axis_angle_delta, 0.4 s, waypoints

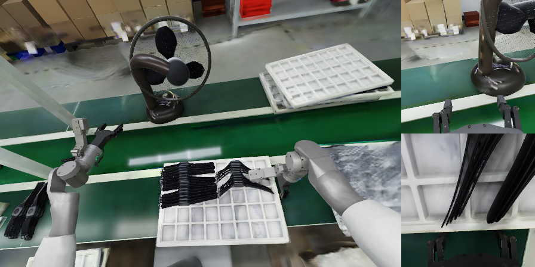R 299 -464 21, 0 1 -100, 100 -4 0, 72. L 576 212 208, 95 -16 -26, -16 -99 1, 72. Camera 121 -220 761, 54 7 -84, -6 -99 -13

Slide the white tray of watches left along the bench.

right position: 0.3 4.8 0.0; rotation: -0.88 -0.47 0.08 0.7
